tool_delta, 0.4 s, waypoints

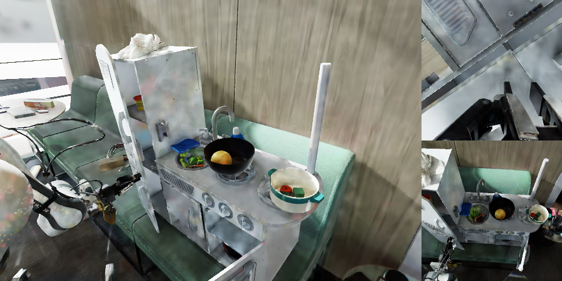R -301 550 802, 70 -11 71, -35 81 47, 28. Camera 880, 0 43 90, 100 0 0

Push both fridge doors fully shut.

R499508536498497503499
